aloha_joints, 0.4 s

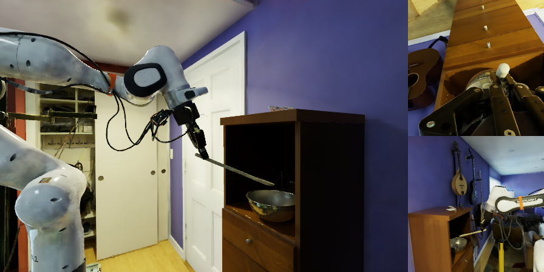R joints -3 -49 -4 -148 -5 123 7, 391 -58 465, 40 -6 -91, 19 98 2, 9. Camera 114 -625 533, 44 90 -1, 90 -44 0
[-0.058, -0.861, -0.066, -2.585, -0.082, 2.142, 0.130, 0.10]

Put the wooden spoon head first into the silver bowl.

[-0.018, -0.632, -0.110, -2.562, -0.080, 2.334, 0.046, 0.00]
